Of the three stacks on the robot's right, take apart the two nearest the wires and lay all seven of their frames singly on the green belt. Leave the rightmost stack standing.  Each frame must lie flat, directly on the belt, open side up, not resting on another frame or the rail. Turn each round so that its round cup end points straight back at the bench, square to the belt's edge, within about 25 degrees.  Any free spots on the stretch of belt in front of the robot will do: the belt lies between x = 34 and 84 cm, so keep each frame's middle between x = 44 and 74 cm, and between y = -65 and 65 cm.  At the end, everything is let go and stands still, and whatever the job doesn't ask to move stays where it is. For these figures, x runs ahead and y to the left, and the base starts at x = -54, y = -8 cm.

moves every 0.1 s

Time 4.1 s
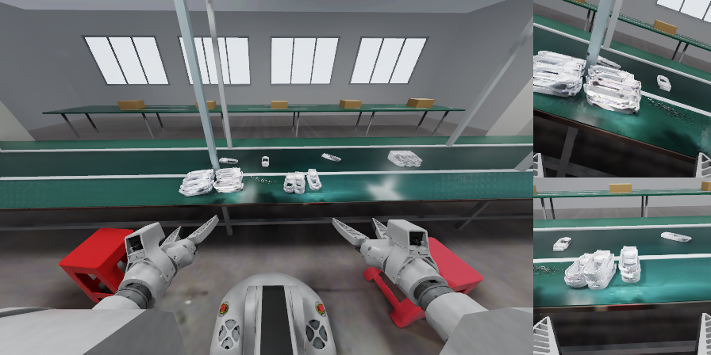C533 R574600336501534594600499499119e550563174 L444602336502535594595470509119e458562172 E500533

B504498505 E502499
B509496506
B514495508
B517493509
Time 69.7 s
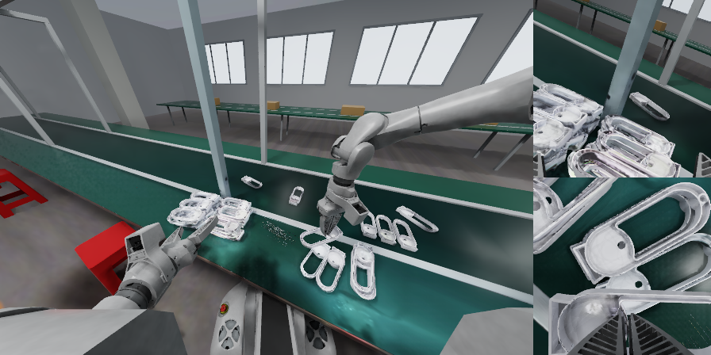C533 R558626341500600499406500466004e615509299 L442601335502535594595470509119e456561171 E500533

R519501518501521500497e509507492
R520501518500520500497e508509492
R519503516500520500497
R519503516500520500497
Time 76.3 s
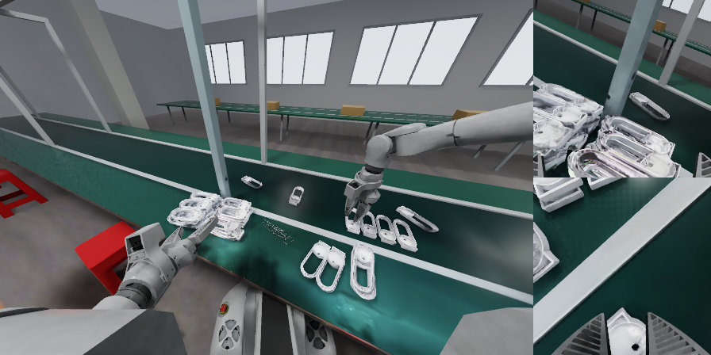C533 R594630363499600500453500588032e624514289 L442601335502535594595470509119e456561171 E500533

R484493483500480500500
R485494483500480499500
R485495482500480499500
R485496482500479500500
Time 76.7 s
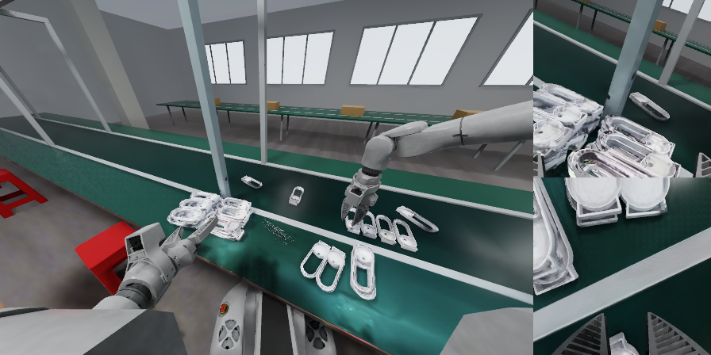C533 R588628357500600500433500574032e625512287 L442601335502535594595470509119e456561171 E500533

R485496482500479500500
R484497482501480500500e500490497
R484498482501480500500e500490498
R484496484501479499500
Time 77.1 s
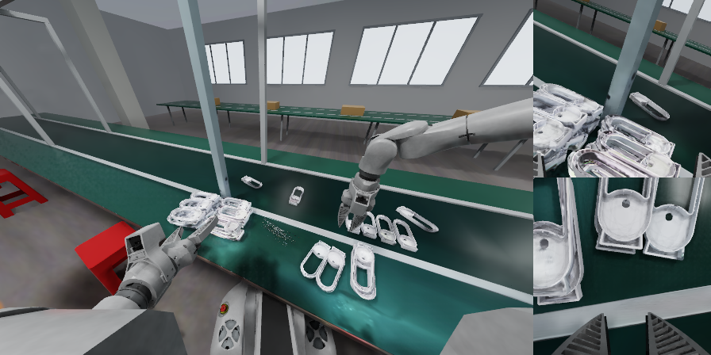C533 R580627348499600500413499549032e625509285 L442601335502535594595470509119e456561171 E500533

R485499483500479499500
R486501481500479500500
R486501481500479500500
R486501480500480499500
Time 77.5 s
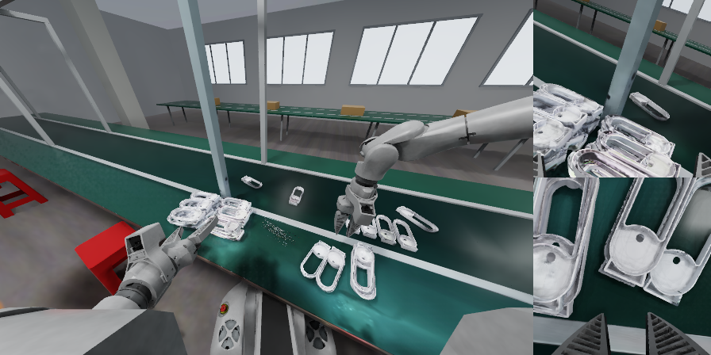C533 R574628341499600500403499522032e625508285 L442601335502535594595470509119e456561171 E500533

R486501481500480499500
R485501482500479500500
R485502483500479500500e499504503
R487503483500480499500e499505504
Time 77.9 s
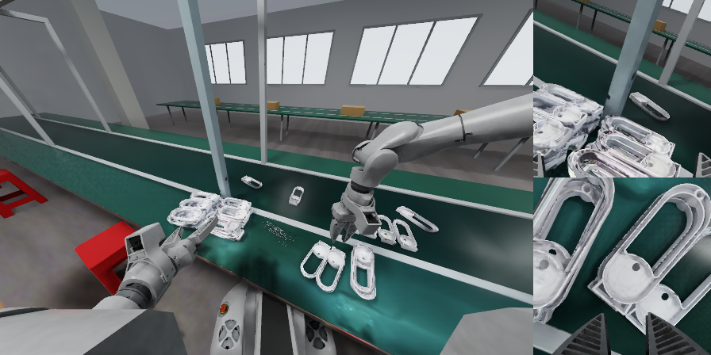C533 R567628334500600500400500494032e624508287 L442601335502535594595470509119e456561171 E500533

R489505482500480499500
R491504486500479500500
R493503489500479500500
R495503491500480499500
